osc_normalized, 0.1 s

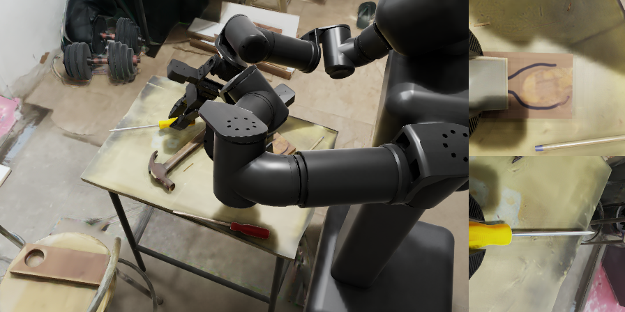R 579 -31 34, 57 27 -78, 43 -90 0, 26. L 323 16 36, -9 -15 -98, -86 51 0, 53. Camera 178 687 1023, 17 -54 -82, -95 -30 0

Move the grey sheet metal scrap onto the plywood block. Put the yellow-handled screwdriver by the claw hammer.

[0.002, -0.011, -0.017, -0.008, 0.000, -0.003, 1.00, 0.000, -0.002, -0.011, 0.000, 0.000, 0.000, 0.74]
